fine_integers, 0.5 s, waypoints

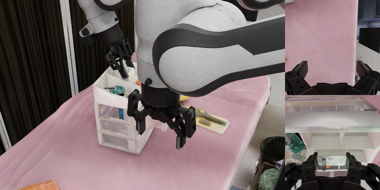R 612 -60 244, -42 -6 -90, 15 -99 -1, 46. L 332 246 309, -1 -1 -100, -100 1 1, 85. Camera 114 689 760, 42 -71 -57, -87 -50 -1
61164,-5952,24435,30280,2369,-6834,4639,33162,24551,30937,22029,-22169,74,8495

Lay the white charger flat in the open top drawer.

60474,-6132,29177,30315,2336,-6529,643,33165,24551,30940,22030,-22169,75,8492
